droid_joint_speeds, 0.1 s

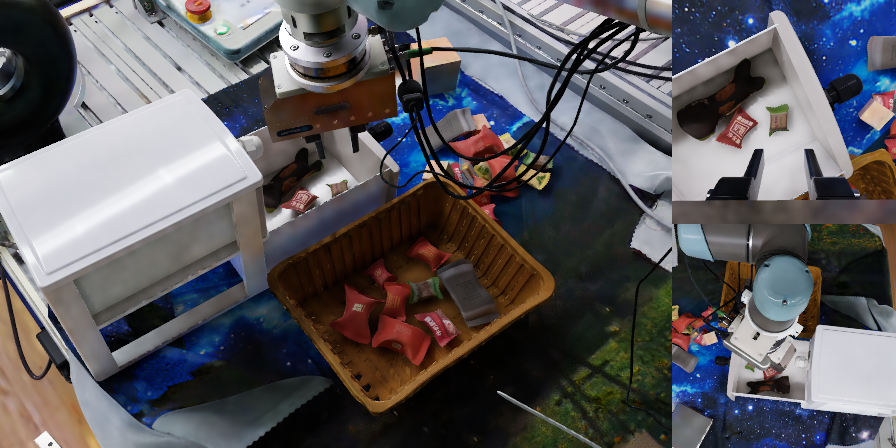R joints -5 -79 93 -105 -99 27, 564 20 115, 0 -15 -99, -53 -84 13, 34. Camera 123 411 724, 46 -40 -79, -65 -76 1

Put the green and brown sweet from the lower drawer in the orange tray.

[-0.03, 0.10, 0.33, -0.43, 0.00, -0.04, 0.69]
